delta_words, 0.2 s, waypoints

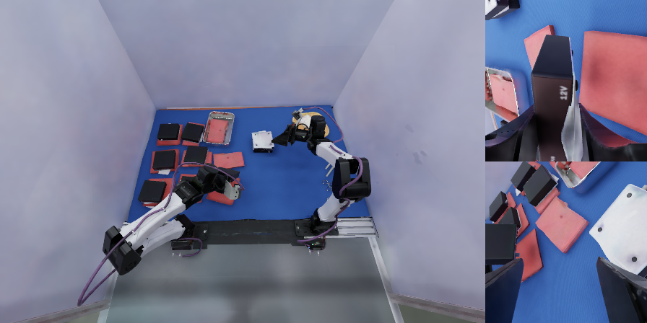R 162 772 544, -92 20 35, 39 65 66, 70. L -86 805 353, 57 67 48, -15 66 -74, 32. Camera 955, 0 88 47, 100 0 0

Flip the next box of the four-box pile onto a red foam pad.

R right 19 down 8 away 38 tipnear 6 cw 8 tipleft 1 open 1 L left 6 down 7 away 9 tipaway 8 ccw 4 tipleft 3 close 16
